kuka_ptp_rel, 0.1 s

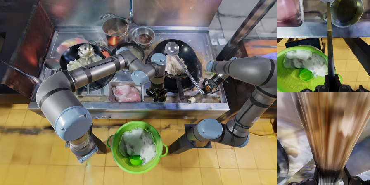R joints -103 -114 -120 -70 113 34, 338 -509 58, -40 50 -77, -81 -59 4, 42. L joints -138 -101 -99 -79 76 -48, 192 -106 252, -29 -4 -96, 2 -100 4, 12. Camera -220 12 1202, 43 -1 -90, 0 -100 1

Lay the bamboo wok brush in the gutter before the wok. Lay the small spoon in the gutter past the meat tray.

R: PTP_REL {A1 -0.61, A2 1.03, A3 -2.80, A4 4.09, A5 1.36, A6 4.71}
R: GRIP(1.3)
L: PTP_REL {A1 2.10, A2 3.08, A3 -2.50, A4 -0.19, A5 1.91, A6 6.92}
L: GRIP(0.5)
